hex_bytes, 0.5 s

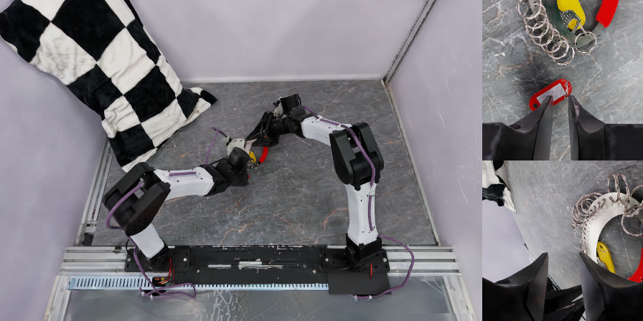R 12 896 579, -78 58 22, 56 81 -18, 33. L -21 933 449, 30 74 60, 96 -23 -18, 14. Camera 956, -3 88 48, 100 3 0

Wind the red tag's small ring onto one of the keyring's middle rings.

8008008008008008009EB7FE7FA804800800800D6F
